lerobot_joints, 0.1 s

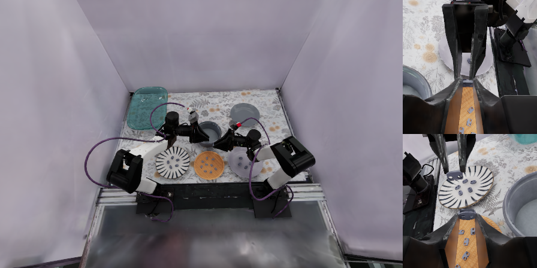R joints 26 92 22 75 -56 27, 226 -27 154, 13 99 3, 91 -11 -39, 21. L joints -26 82 44 23 67 -6, 237 16 207, -5 -99 -11, -94 1 33, 15. Camera -179 38 941, 51 1 -86, -2 -100 -2
{"right_j1.pos": 25.6, "right_j2.pos": 91.8, "right_j3.pos": 21.6, "right_j4.pos": 74.9, "right_j5.pos": -56.4, "right_j6.pos": 26.9, "right_grip.pos": 23, "left_j1.pos": -26.0, "left_j2.pos": 81.5, "left_j3.pos": 44.1, "left_j4.pos": 22.6, "left_j5.pos": 66.6, "left_j6.pos": -5.7, "left_grip.pos": 16}

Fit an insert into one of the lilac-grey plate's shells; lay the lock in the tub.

{"right_j1.pos": 27.6, "right_j2.pos": 90.1, "right_j3.pos": 24.4, "right_j4.pos": 75.3, "right_j5.pos": -57.0, "right_j6.pos": 27.2, "right_grip.pos": 0, "left_j1.pos": -26.6, "left_j2.pos": 80.0, "left_j3.pos": 42.3, "left_j4.pos": 27.9, "left_j5.pos": 66.1, "left_j6.pos": -6.7, "left_grip.pos": 0}
